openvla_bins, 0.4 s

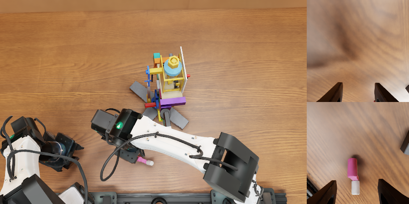R -64 149 822, -3 40 91, 44 -82 37, 47. L -248 166 855, 39 20 90, 39 -92 3, 36. Camera 913, 0 -34 -94

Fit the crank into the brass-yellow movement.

130 137 132 129 135 121 126 128 128 128 128 128 128 96
